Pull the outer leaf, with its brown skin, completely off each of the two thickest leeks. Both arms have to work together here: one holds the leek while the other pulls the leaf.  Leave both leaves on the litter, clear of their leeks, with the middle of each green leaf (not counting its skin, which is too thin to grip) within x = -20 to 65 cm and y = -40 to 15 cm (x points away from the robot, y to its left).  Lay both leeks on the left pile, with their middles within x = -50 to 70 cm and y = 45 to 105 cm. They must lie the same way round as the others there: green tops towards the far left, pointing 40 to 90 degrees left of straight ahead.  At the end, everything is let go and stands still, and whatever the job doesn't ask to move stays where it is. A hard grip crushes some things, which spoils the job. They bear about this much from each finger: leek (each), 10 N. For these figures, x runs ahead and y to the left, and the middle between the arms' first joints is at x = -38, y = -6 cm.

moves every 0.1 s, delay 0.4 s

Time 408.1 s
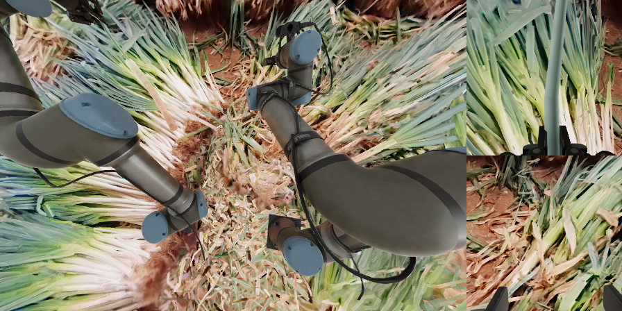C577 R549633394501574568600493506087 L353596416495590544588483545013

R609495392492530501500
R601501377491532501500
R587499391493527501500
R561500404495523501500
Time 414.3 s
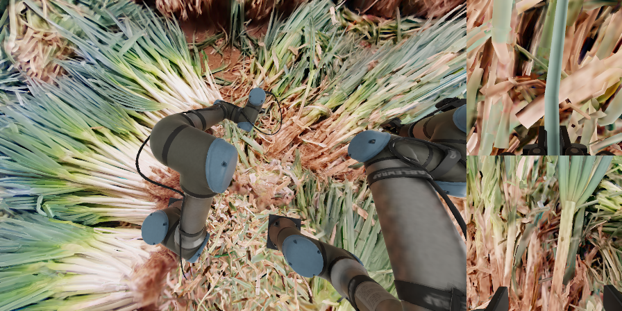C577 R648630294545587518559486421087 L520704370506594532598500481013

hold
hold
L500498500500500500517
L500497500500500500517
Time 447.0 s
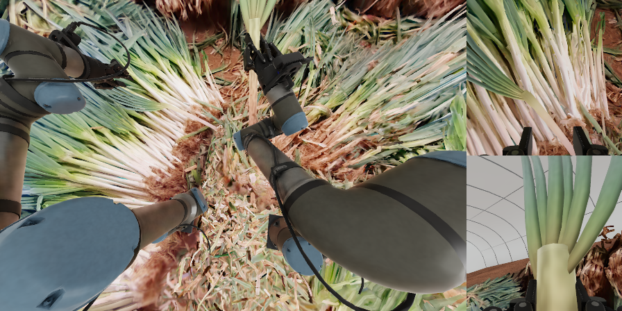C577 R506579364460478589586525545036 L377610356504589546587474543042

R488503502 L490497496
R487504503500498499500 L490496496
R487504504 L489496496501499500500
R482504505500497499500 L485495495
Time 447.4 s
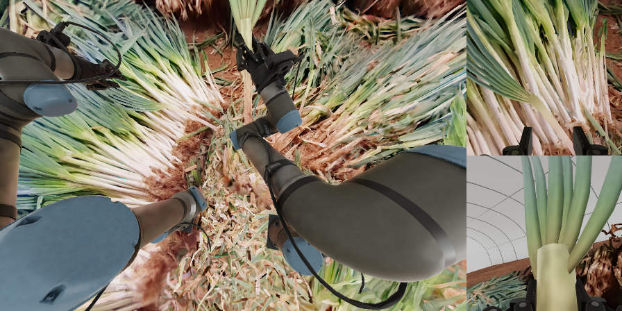C577 R500580365457477587584524548036 L372608354503588548586473543042

R482504504500498499500 L485495495501498500500
R482504505500497499500 L485495494
R482504504 L485494494501498500500
R483504505500497499500 L485494494
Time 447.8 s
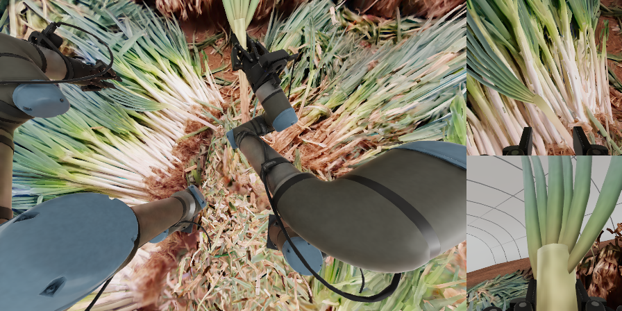C577 R496580366455477586583524550036 L368607353503587549586472544042

R483505504 L486495494502499499500
R488504503 L490497496
R488504503500498499500 L490497496
R487504505 L489497495500499500500
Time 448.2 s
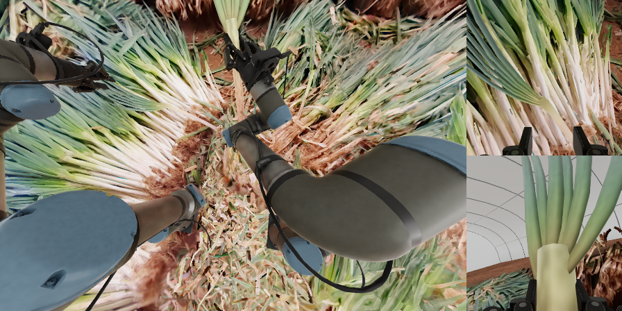C577 R490580368452477585582523553036 L362605351502587549585472545042

R482505506501497499500 L485496494
R483505506 L485495494501498500500
R483505505501498499500 L485495495
R483505505500498499500 L486495494502499500500
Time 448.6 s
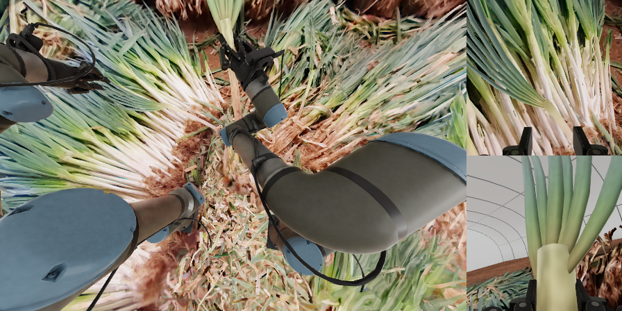C577 R485581369450477583581522555036 L358604349503586550584471545042

R483505505500498498500 L486495494
R482505505500497499500 L485496494501499499500
R487504503 L490497496
R488505504500498499500 L490498496
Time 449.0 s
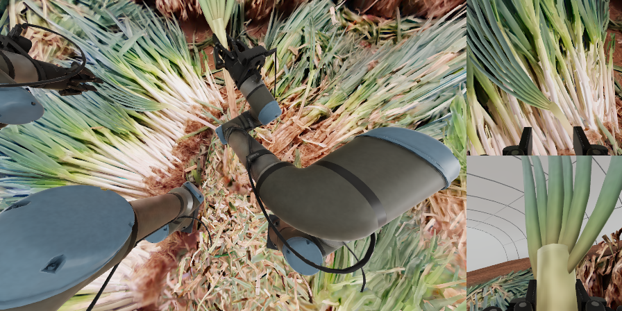C577 R480582371448476582580521557036 L353602347502586552584470546042

R487505505 L489497495501499500500
R483506506501498498500 L485495494
R483506506 L485495494501498500500
R483506506501498499500 L485496494
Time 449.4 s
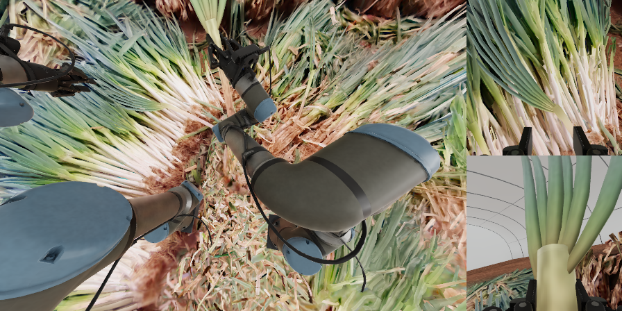C577 R475582372445477580578520559036 L350601345502585552583469547042

R483506506500498499500 L485497494501499499500
R483506506500498498500 L485496494502499499500
R483506505500498498500 L485496494
R488505504 L490497496
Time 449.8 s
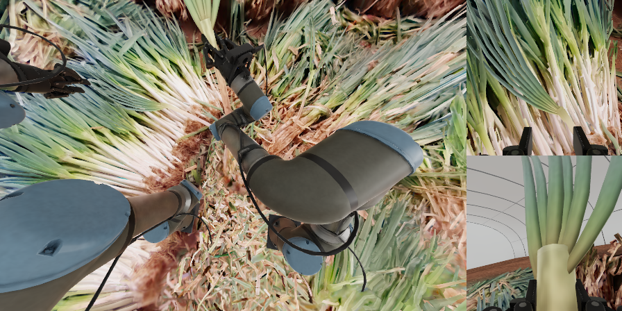C577 R469583374444476579577518561036 L344599343501585553582469548042

R488505504501498499500 L490497496
R487506505 L489497495501499500500
R483507506501498499500 L485496494
R483507505500498499500 L485496494501498500500
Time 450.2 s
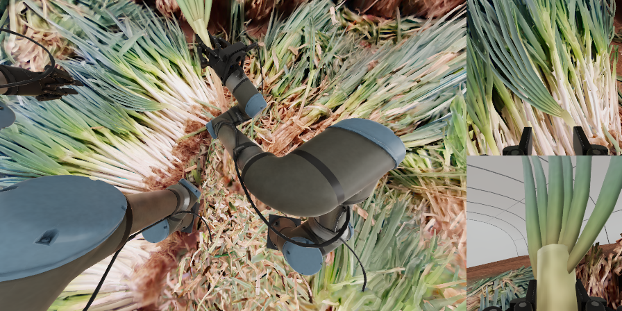C577 R464584376442477578576517562036 L339598341501584555581467548042

R484507506500498498500 L485496494
R483507505500498498500 L485497493501499499500
R483507506500498498500 L485496494
R483507505 L485496494501499499500
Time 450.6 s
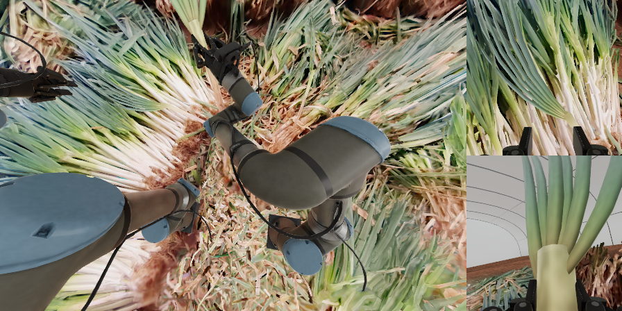C577 R460585378440476576575516564036 L335596339501583556581467548042

R488506504500498499500 L490497496
R488507504 L490498495
R487507505501498498500 L489498495501499500500
R485509506 L485497494
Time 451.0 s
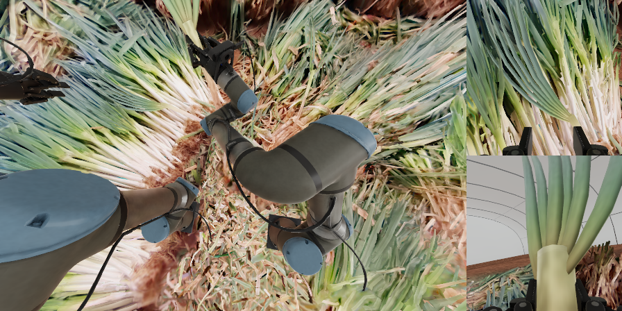C577 R454587380438477575574514566036 L330595337501582557580466549042

R484509505500498498500 L486497494501498499500
R483509505500498499500 L486496494
R483508505500498498500 L486496494
R483509505500498498500 L486497494501499500500
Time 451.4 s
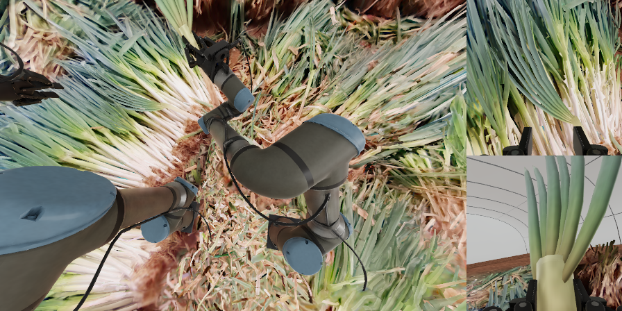C577 R450588381436477573573512568036 L326594335500582558579465550042

R484509505500498498500 L486497494
R488507504 L490498496
R488507503500498499500 L492498497
R487508503 L493499497501499500500
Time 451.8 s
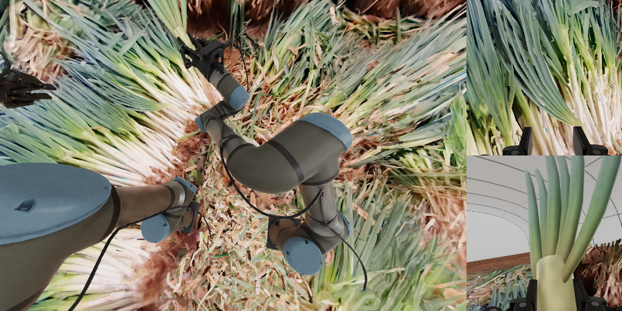C577 R444590383434478572571511569036 L321592333500582558579464550042

R484511504500498498500 L492498496
R484511504500498498500 L492499497
R484511504500498498500 L492498497
R484510504499498498500 L492498497500499499500
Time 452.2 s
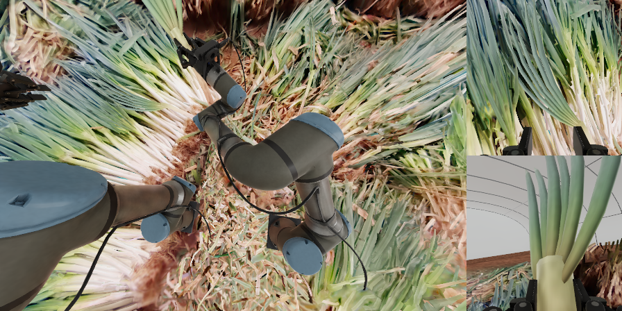C577 R440592385432478570570510571036 L318591331500581559578464551042

R484510504499498498500 L492498496
R484510504500498498500 L492498496
R488509503 L494499497
R488509502500498499500 L496500499
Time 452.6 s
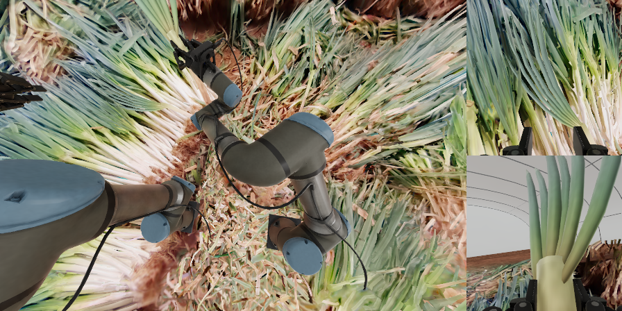C577 R435595386430479569569509572036 L316591330499581559578463551042

R488510502499498499500
R485512502499497498500
R485513502499498498500
R484513502499498498500
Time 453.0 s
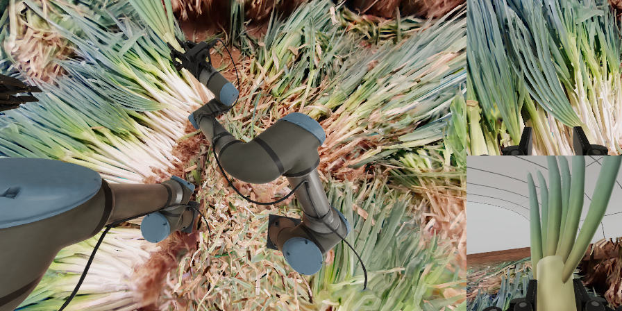C577 R431597387429480567567508573036 L314590329499581559577463552042

R484513502499498498500
R485513503499498498500
R485512502499498498500
R489509501
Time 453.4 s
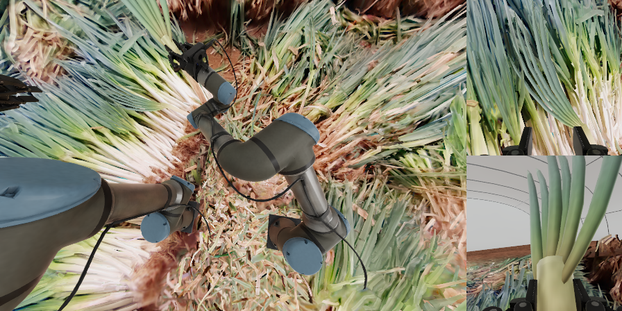C577 R426600388427482566565508575036 L313590329499581559577463552042

R489510500499498499500
R488512500499498499500
R485515500498497498500
R486515500498498498500
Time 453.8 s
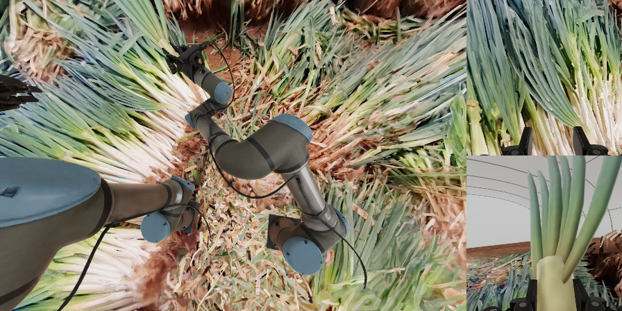C577 R421603389425484564564507577036 L313590329499581559577463552042

R486515500498498498500
R486515500499498498500
R486514500499498498500
R486514500499498498500
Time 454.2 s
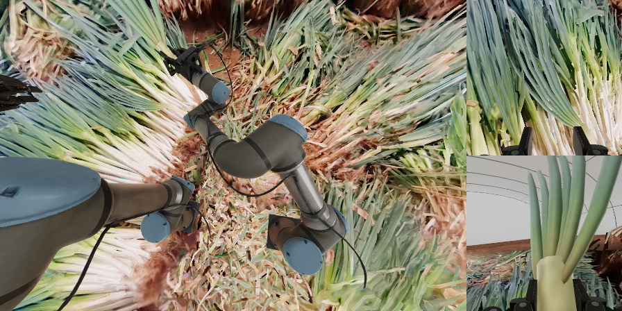C577 R417606389423486562562507578036 L313590329499581559577463552042

R490511499
R490512499498498498500
R490513499498498498500
R487516499497497498500
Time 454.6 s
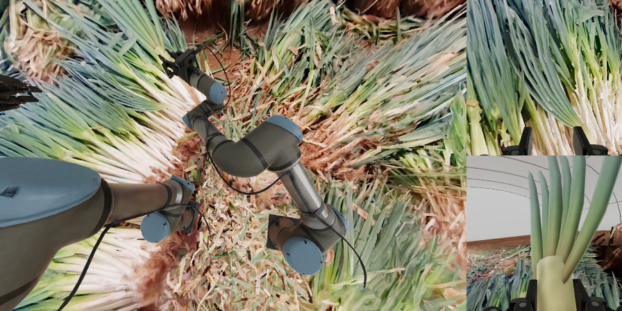C577 R413610389422488561561507579036 L313590329499581559577463552042

R487516498498498498500
R487516498498498498500
R487516498498498498500
R488516499498498498500
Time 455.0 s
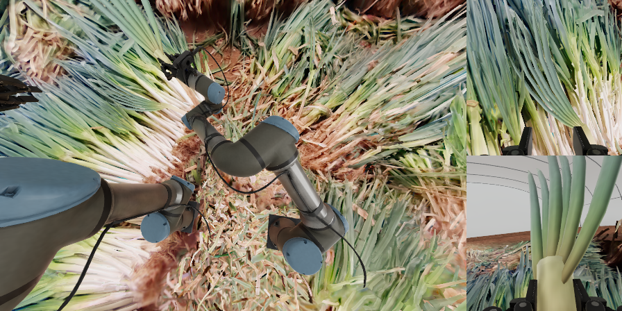C577 R409614389420491559559508580036 L313590329499581559577463552042

R487516498497498498500
R491512499
R491512498498498499500
R491514498498498498500
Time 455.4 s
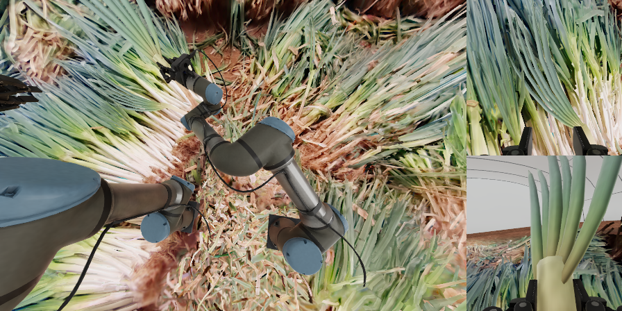C577 R405618389418494558557509582036 L313590329499581559577463552042

R489518498497498498500
R489518498497498497500
R489517498497498498500
R488517497497498498500
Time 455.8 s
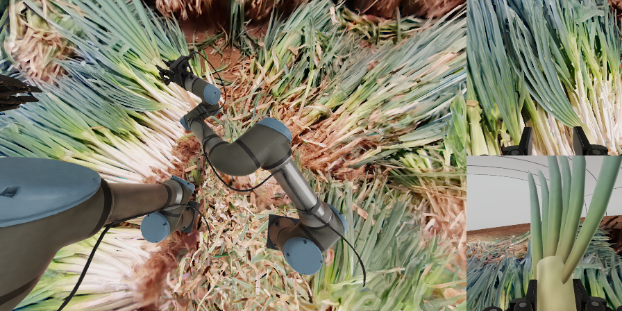C577 R402622388417497556556510583036 L313590329499581559577463552042

R488517497497498498500
R488517497497498497500
R492513498
R492513498
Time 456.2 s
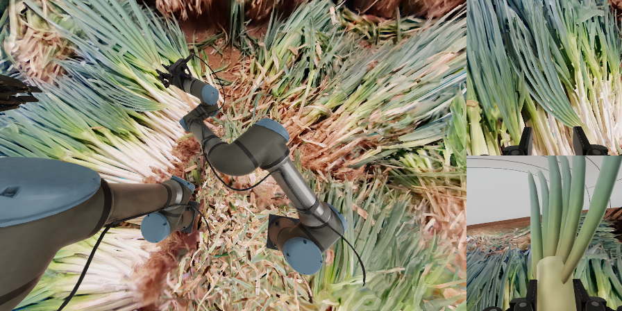C577 R399627388416501554554511583036 L313590329499581559577463552042

R492515499498499498500
R490518498497499497500
R491518498496498497500
R490518497497498498500
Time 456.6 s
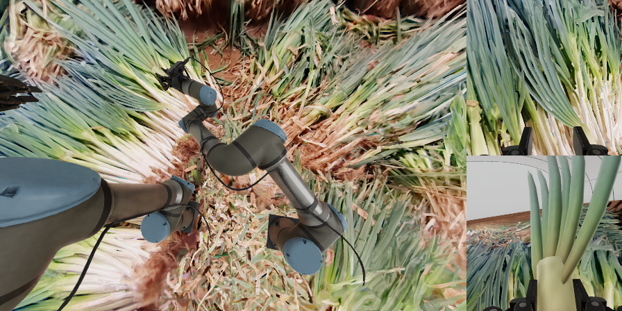C577 R396631387415504553553512584036 L313590329499581559577463552042

R490518498497498498500
R490518498497499497500
R492514498498499498500
R493514498498499498500
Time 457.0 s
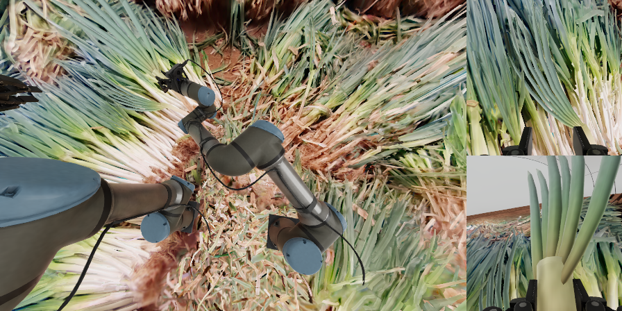C577 R393636387414508551552514584036 L313590329499581559577463552042

R493515499497499498500
R491518498496499497500
R491519498496499497500
R491519498497498497500
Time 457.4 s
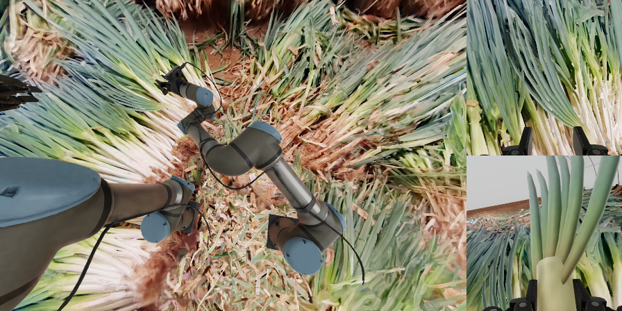C577 R390640386414511550551515585036 L313590329499581559577463552042

R492518499497498497500
R492518498497499497500
R492518498496499496500
R492519498496499496500
